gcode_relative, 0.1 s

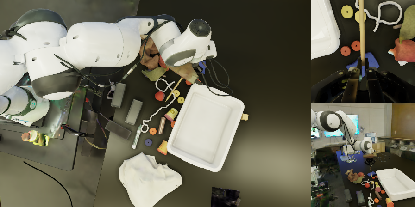R 658 287 149, 4 -8 -100, -89 45 -7, 7. Camera 568 -47 1139, -3 15 -99, 98 18 0

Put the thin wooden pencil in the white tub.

G91 G1 X18.1 Y-21.1 Z0.1 A-1.3 B-1.7 C-0.1 S0.4
